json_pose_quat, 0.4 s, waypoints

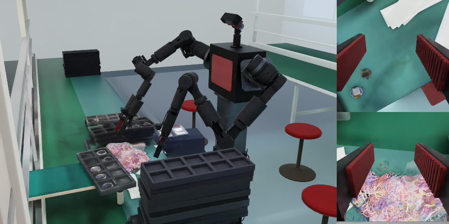R 584 -99 205, 55 -3 -84, 6 -99 8, 49. L 482 293 245, 29 -17 -94, -50 -86 0, 61. Camera 938 1675 970, -32 -88 -34, -94 34 0
{"right": {"position": [0.584, -0.099, 0.205], "rotation": [0.028, 0.957, 0.041, 0.286], "gripper": 0.049}, "left": {"position": [0.482, 0.293, 0.245], "rotation": [0.047, 0.951, -0.257, 0.165], "gripper": 0.061}}

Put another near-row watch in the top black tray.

{"right": {"position": [0.636, 0.025, 0.209], "rotation": [-0.087, 0.927, 0.238, 0.276], "gripper": 0.050}, "left": {"rotation": [0.046, 0.951, -0.256, 0.165], "gripper": 0.062}}
